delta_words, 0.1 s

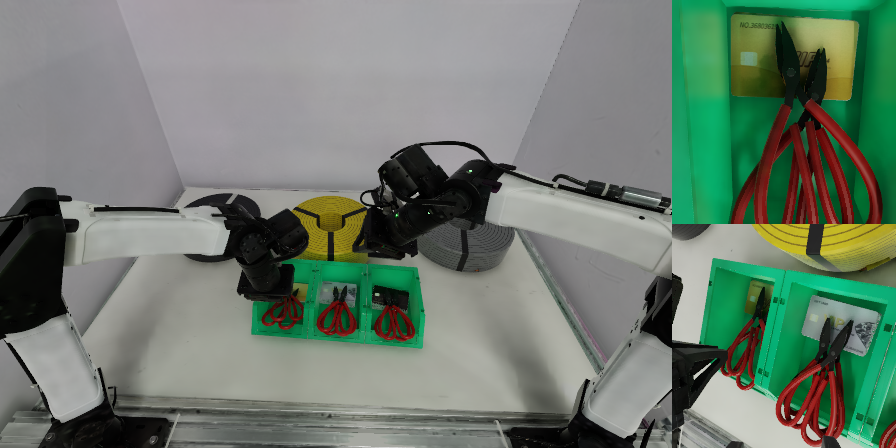R 58 438 438, -52 80 30, 85 51 13, 32. L -125 571 424, 6 97 23, 100 -5 -8, 15. Camera 662, 1 65 76, 100 -1 0

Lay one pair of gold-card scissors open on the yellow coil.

R left 2 down 1 near 1 tipaway 0 close 1 L left 3 down 3 away 7 tipaway 1 ccw 1 tipleft 1 open 1
